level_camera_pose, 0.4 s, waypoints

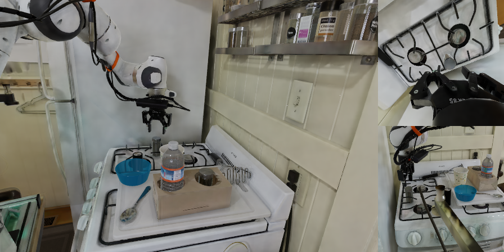R -136 365 949, 0 100 0, -98 0 20, 67. Camera 492, 2 32 95, 100 -6 0
R466591487500600500402500520067

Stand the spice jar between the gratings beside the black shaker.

R466594487500600500402500520068
